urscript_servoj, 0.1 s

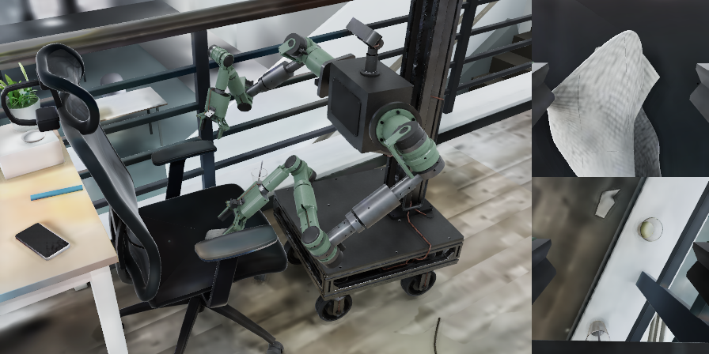R joints 125 -59 -71 -117 44 140 -16, 410 -464 583, 27 -1 -96, 59 -79 17, 75. L joints 34 87 -13 -104 -8 101 -93, 516 89 536, 73 -8 -68, -10 -100 1, 75. Camera 854 1477 1718, -28 -78 -56, -94 34 0
servoj([2.1732, -1.0368, -1.2361, -2.0474, 0.7631, 2.4381, -0.2728]) # right
rq_move(0) # right
servoj([0.5922, 1.5109, -0.2214, -1.8164, -0.1391, 1.7602, -1.6160]) # left
rq_move(0) # left

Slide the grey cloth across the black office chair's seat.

servoj([0.6527, 1.5036, -0.1611, -1.7608, -0.0309, 1.6872, -1.6516]) # left
